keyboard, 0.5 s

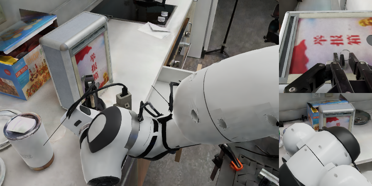R -156 475 561, -23 0 97, -2 100 -1, 25. Camera 808, 0 68 73, 100 0 0

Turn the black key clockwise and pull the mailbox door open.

> x25
